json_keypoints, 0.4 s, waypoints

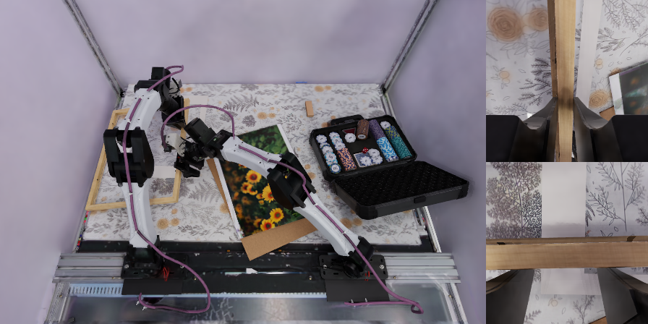R 341 237 37, 1 74 -67, 100 -1 1, 66. L 488 257 90, 35 -19 -92, 1 -98 20, 16. Camera -176 8 954, 50 2 -86, 1 -100 -2
{"right": {"points": [339.1, 148.1, 117.7, 297.5, 237.7, 37.1, 383.8, 236.6, 37.6]}, "left": {"points": [445.8, 279.8, 200.6, 487.7, 239.8, 94.0, 487.4, 274.5, 86.8]}}

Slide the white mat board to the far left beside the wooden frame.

{"right": {"points": [333.6, 103.4, 154.9, 290.8, 191.5, 73.3, 377.0, 190.5, 72.5]}, "left": {"points": [445.9, 277.2, 201.3, 487.5, 244.7, 93.0, 487.3, 264.3, 88.9]}}
